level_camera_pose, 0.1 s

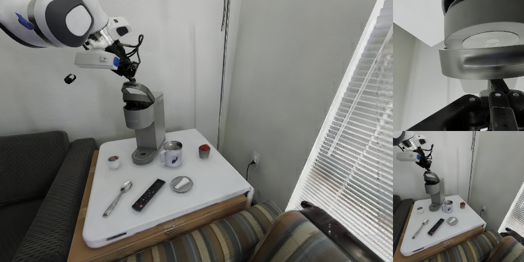R -252 112 658, 18 79 59, -96 1 28, 0. Camera 500, 2 45 89, 100 -3 0
R437528414518579559404501528000

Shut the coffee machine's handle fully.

R436533407515583554403500526000
